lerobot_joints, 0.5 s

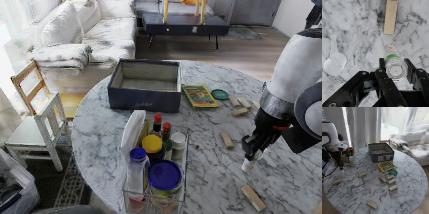R joints -8 0 9 -142 -1 144 13, 473 6 142, 0 -1 -100, 20 98 -2, 34. Camera 370 459 596, 58 -51 -63, -62 -78 6
{"j1.pos": -8.2, "j2.pos": -0.2, "j3.pos": 9.0, "j4.pos": -142.1, "j5.pos": -1.1, "j6.pos": 143.7, "j7.pos": 12.6, "grip.pos": 39}

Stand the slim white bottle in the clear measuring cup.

{"j1.pos": -15.5, "j2.pos": 4.6, "j3.pos": 2.4, "j4.pos": -135.5, "j5.pos": 0.9, "j6.pos": 141.7, "j7.pos": -3.7, "grip.pos": 1}
